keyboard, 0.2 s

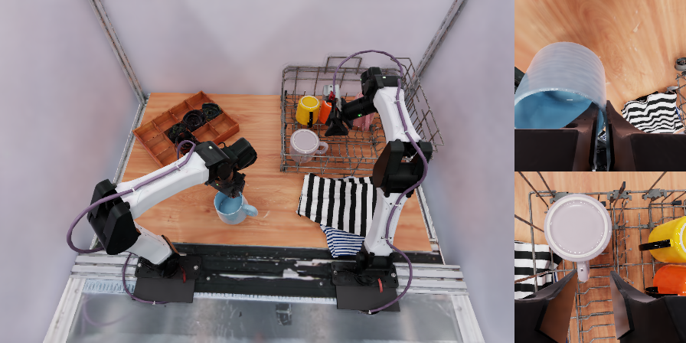R 231 742 626, -75 64 13, 12 -6 99, 38. L -68 787 408, -1 96 29, 53 -24 81, 7. Camera 928, -1 85 52, 100 1 0

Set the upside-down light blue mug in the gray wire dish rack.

R> r24 s9 k4 e4 j4 x1 L> r37 s5 i5 e3 l5 x7
